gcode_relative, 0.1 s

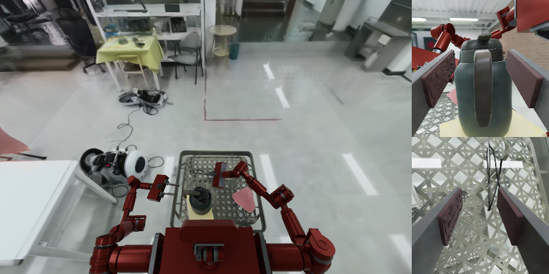R 502 -13 105, 37 48 -79, 93 -18 32, 34. L 350 199 224, -24 -93 29, -97 23 -5, 50. Camera -41 3 1197, 64 1 -77, -1 -100 -1

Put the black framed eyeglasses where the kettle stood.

T1 G91 G1 X1.2 Y2.1 Z0.0 A0.3 B-0.1 C0.1 S34.0
T2 G91 G1 X0.0 Y0.0 Z0.0 A0.0 B0.0 C0.0 S49.1
